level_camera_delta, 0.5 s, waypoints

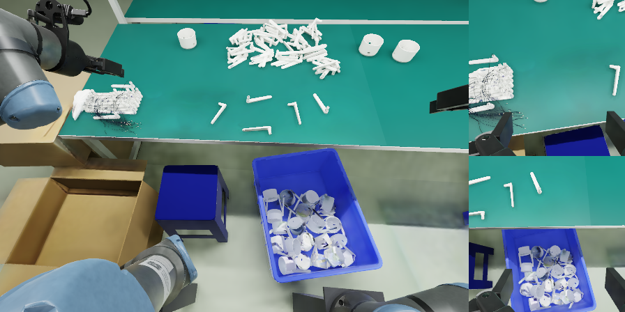R 385 325 269, 3 87 49, 100 1 -6, 88. L -356 407 494, 11 80 59, 98 1 -20, 88. Camera 765, -3 87 49, 100 4 0

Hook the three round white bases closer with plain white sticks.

L568644626521515495500
